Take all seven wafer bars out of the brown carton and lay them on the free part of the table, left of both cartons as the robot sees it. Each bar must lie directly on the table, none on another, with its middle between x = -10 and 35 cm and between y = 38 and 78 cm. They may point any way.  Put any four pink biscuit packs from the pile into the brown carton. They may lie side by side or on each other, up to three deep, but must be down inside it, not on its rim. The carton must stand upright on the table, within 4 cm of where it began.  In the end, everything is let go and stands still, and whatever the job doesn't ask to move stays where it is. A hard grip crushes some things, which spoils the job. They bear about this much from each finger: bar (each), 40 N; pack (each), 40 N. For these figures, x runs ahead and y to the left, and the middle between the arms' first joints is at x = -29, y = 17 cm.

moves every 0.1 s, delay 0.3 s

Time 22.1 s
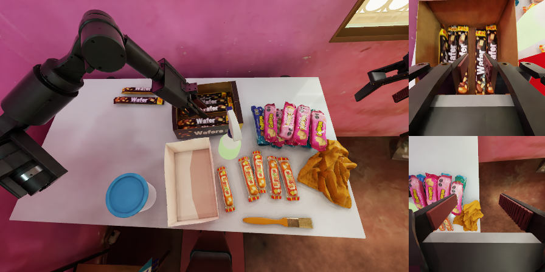C567 R612603313501600503600500493085e635572266 L497631325547588505508501400030e394577274

L500510499
L500506502
L499502506
L499501507
L498501508
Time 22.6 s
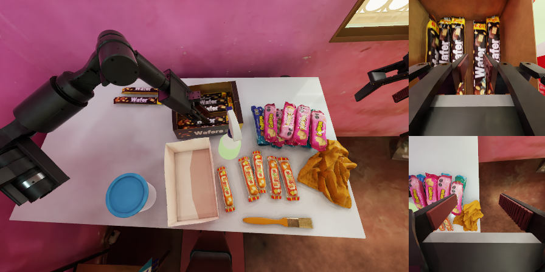C567 R612603313501600503600500493085e635572266 L498638324547588505508501400030e395579272

L498496505
L498492502
L497494498499502500504
L495499495499503500500
L497500497
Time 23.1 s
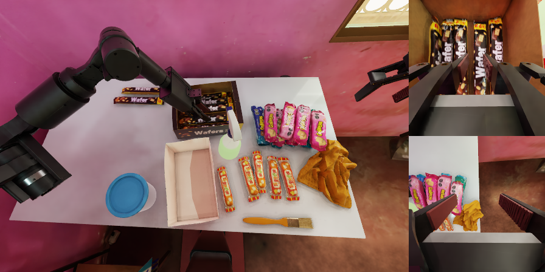C567 R612603313501600503600500493085e635572266 L498638326547588504507501400030e396578273

hold
hold
hold
L502499499500499500500
L505497497500498500500
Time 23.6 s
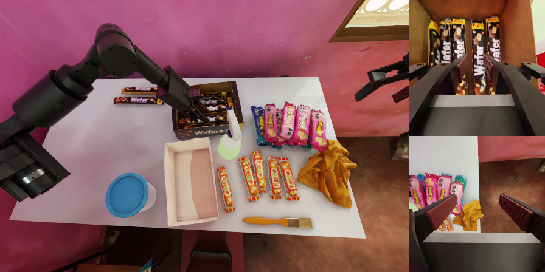C567 R612603313501600503600500493085e635572266 L497637325547588502505500400032e395578273

L504500498
L502505499
L501507499
L500508499
L500505503
L499501507
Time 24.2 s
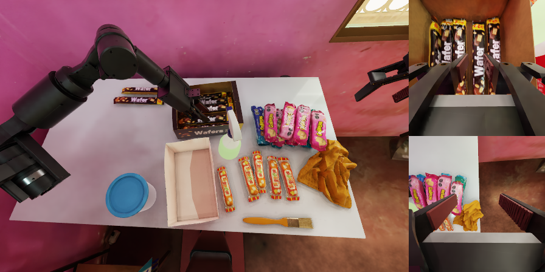C567 R612603313501600503600500493085e635572266 L497637325547588503507500400032e395578273

L499496505
L499491502
L498494498
L495499496500502500500
L497500497
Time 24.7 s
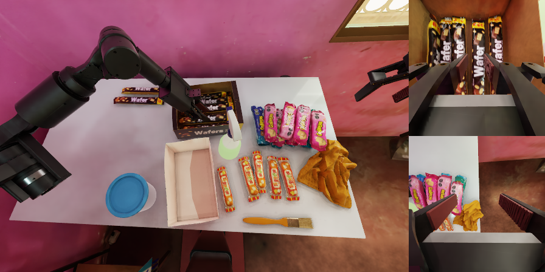C567 R612603313501600503600500493085e635572266 L498638326547588503506500400033e395578273

hold
hold
hold
L500505499
L500510499
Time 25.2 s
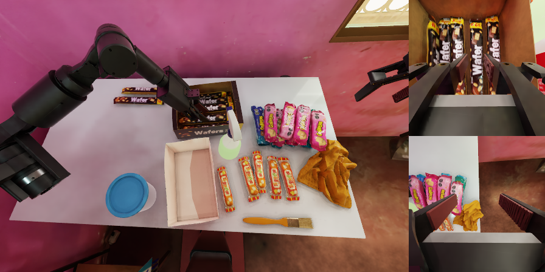C567 R612603313501600503600500493085e635572266 L497637325547588502505500400033e395578273

L500512499
L500513499
L500507500500500500495
L499502500500499500495
L500500500500500500491
L500500500500500500491
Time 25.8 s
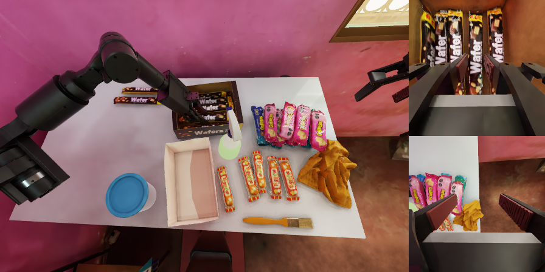C567 R612603313501600503600500493085e635572266 L496642325547588502505500400033e394579272

L500500500500500500495
L500500500500500500495
L500500500500500500495
L500500500500500500506
hold
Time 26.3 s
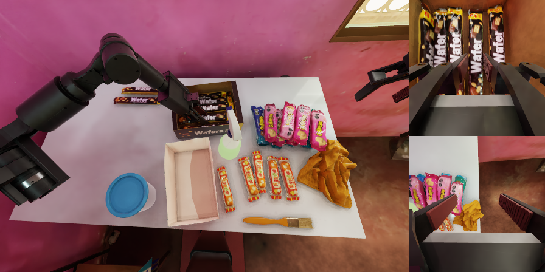C567 R612603313501600503600500493085e635572266 L496642325547588503505500400030e394579272

hold
L501493500
L502486501
L503479501500498500500
L504472502501496500500
L504481505501485501500
L505491508500474501500
L505497507500471502500
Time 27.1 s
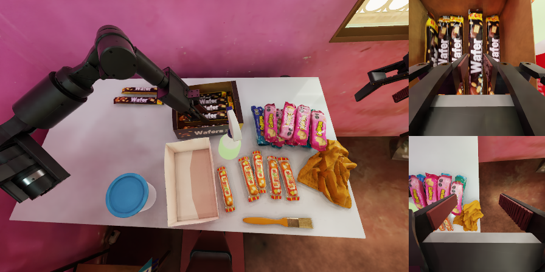C567 R612603313501600503600500493085e635572266 L497636324546589503508499400030e395578272

L505498506500469502500
L505493505497475507500
L505488504493481511500
L501475503489492514500e542453535
L494467500486502516500e538439540
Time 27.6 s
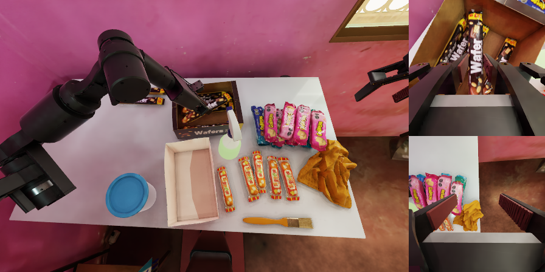C567 R612603313501600503600500493085e635572266 L498632329535591523557499418030e403579271

L474461501493507509500
L459460499500511501500
L448473501502513497500
L444482503502514495500
L439494506502514494500
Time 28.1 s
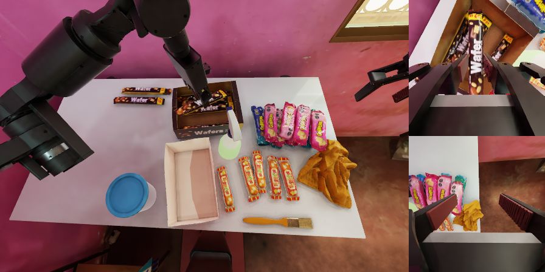C567 R612603313501600503600500493085e635572266 L492617328514598511559500419030e416562282

L438502508502515493500
L437505509501515493500
L437504509501514493500
L437504509502514493500
L437504508502514493500
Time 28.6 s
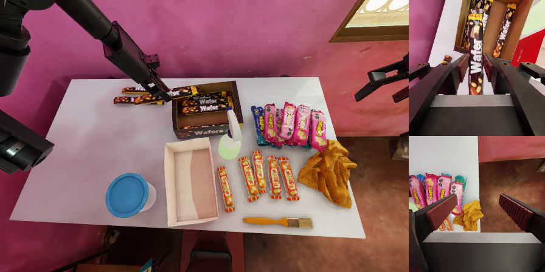C567 R612603313501600503600500493085e635572266 L463612331527596508531499405030e387567282

L443510507501512493500
L450516507500510494500
L465530505500506495500
L478542503500503496500
L489547500
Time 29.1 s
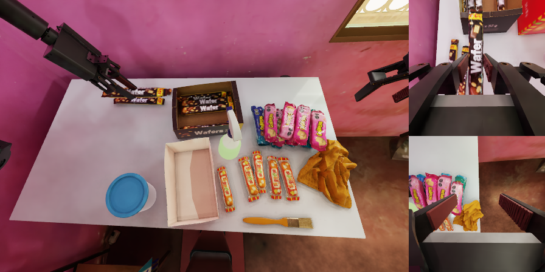C567 R612603313501600503600500493085e635572266 L433615336541591501502500400030e362569274

L498548498499499498500
L500536498
L500524498
L500517499
L501513499
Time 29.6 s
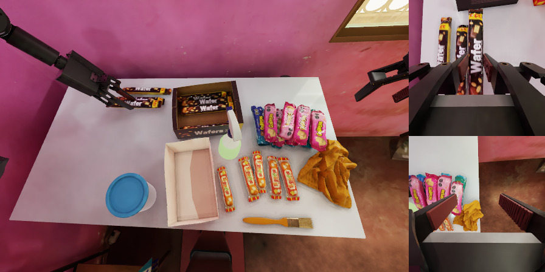C567 R612603313501600503600500493085e635572266 L425636338546589499497500400030e357573266

L500507500500500500514
L500502500500500500512
L500501500500500500509
hold
hold
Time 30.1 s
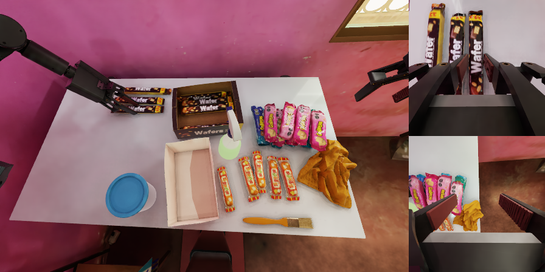C567 R612603313501600503600500493085e635572266 L425642338547588499497501400036e357575264

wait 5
L500493500
L500486500
L505473500
L511462499
L527460498501499500500
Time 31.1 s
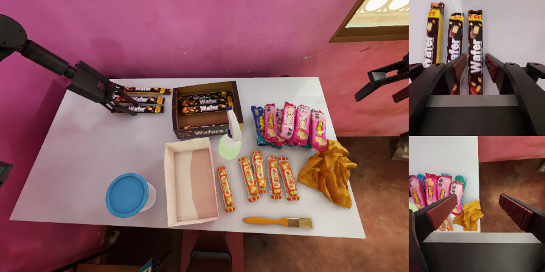C567 R612603313501600503600500493085e635572266 L425642337547589499497500400041e358575265

L541462496502497500500
L547463495503498500500
L549464493503499500500
L551468496502499500500
L553473498502498499500
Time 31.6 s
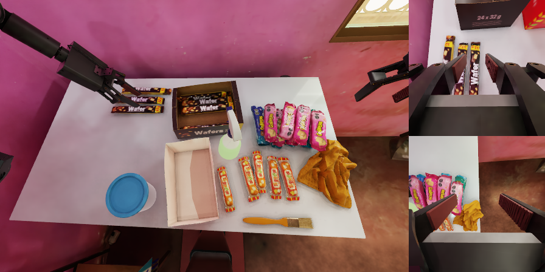C567 R612603313501600503600500493085e635572266 L437623336546589501502501400041e361573269

L556481500502498499500
L558488502502499500500
L561493504502498500500
L562495505502498500500
L546506503502499500500
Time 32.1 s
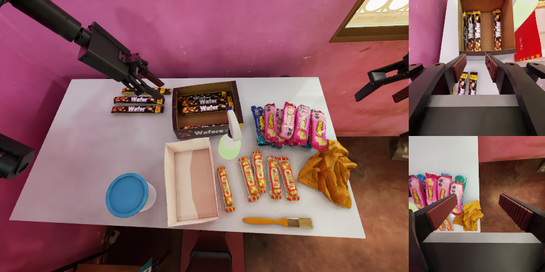C567 R612603313501600503600500493085e635572266 L464610334546588506507504400041e376571277

L530517502
L514520500
L504517500
L500509500
L500503499
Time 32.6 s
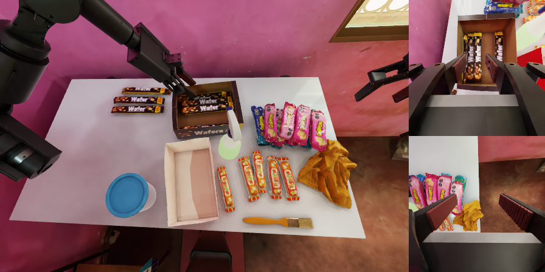C567 R612603313501600503600500493085e635572266 L488612335547588510509506401041e392571280

hold
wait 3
L505506500
L509512500501499500500
L519526497502499501500
L528538496502499501500
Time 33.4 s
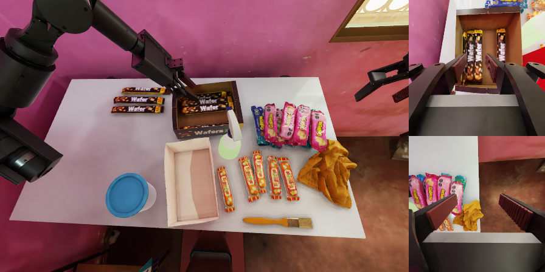C567 R612603313501600503600500493085e635572266 L488616336546588510510506401041e393572279

L523540497
L515537499501500500500
L507527500
L501519500
L500513501
